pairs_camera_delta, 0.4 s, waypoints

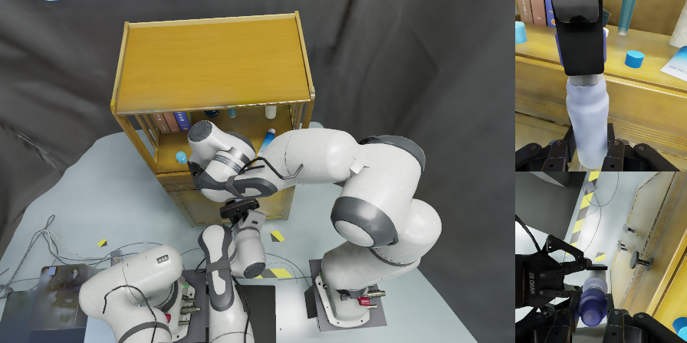R -90 49 1094, 15 43 89, -36 -81 46, 31. L -75 91 1184, -18 -59 79, 95 -31 -1, 35. Camera 1081, -2 -46 -89

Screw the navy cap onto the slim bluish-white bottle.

R: position x=+2 y=+5 z=+9 rotation rx=+0.0 ry=+0.1 rz=+0.0 grip=-30 | L: position x=+0 y=+0 z=+0 rotation rx=-0.1 ry=+0.0 rz=+0.0 grip=-35
